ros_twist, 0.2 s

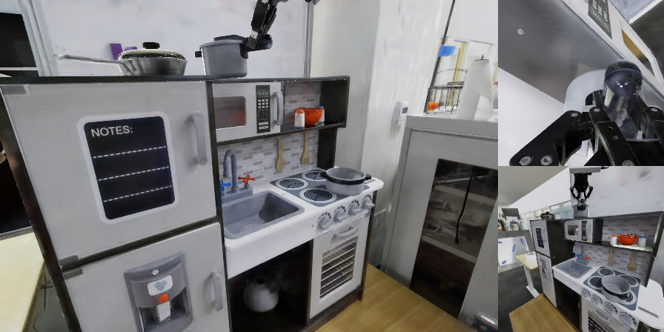R 734 -65 454, 39 29 -87, -68 73 -6, 31. Camera 157 332 342, 80 -51 -30, -55 -84 -4

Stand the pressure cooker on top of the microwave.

twist: {linear: {x: 0.001, y: -0.001, z: -0.026}, angular: {x: 0.01, y: -0.02, z: 0.02}}
gripper: {position: 0.000}
